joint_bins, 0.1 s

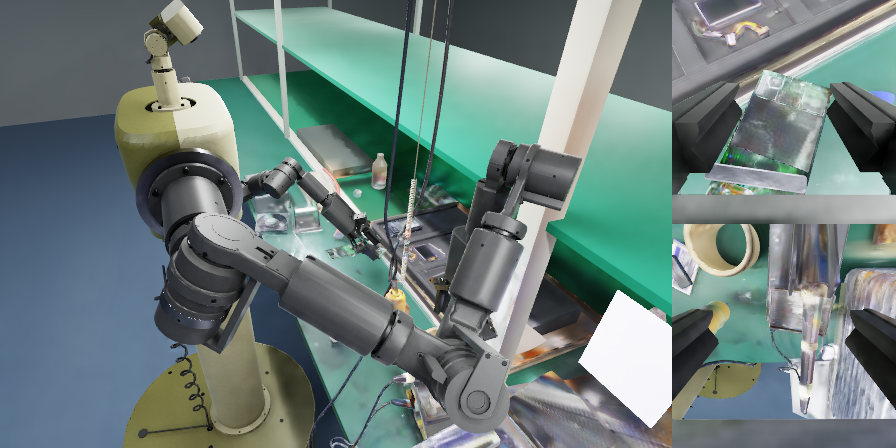R joints -30 52 70 -97 64 140 34, 394 -423 251, -2 0 -100, -3 -100 0, 78. L joints -101 -101 160 -107 20 86 -36, 461 9 109, 59 -37 -72, -53 -85 1, 58. Camera 6 -803 828, 31 76 -56, 93 -38 0

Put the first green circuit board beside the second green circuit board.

128 128 128 128 128 128 128 255 138 132 131 132 140 121 118 179
